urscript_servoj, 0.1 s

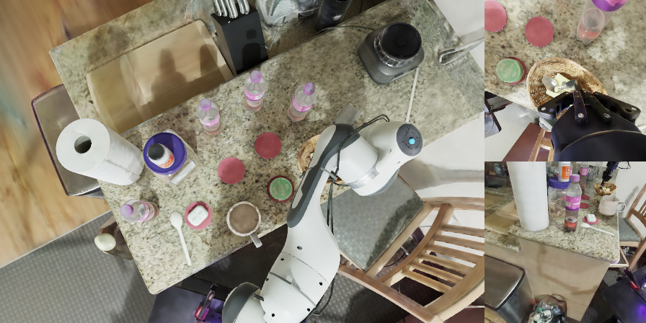R joints -2 49 -22 -56 32 102 88, 769 -126 64, 9 24 -97, 92 -39 -1, 3. Camera 487 80 1079, 16 5 -99, 28 -96 0
servoj([-0.0330, 0.8489, -0.3893, -0.9711, 0.5669, 1.7746, 1.5287])
rq_move(246)

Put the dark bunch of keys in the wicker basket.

servoj([-0.0254, 0.8360, -0.3919, -0.9891, 0.5639, 1.7804, 1.5282])
rq_move(249)
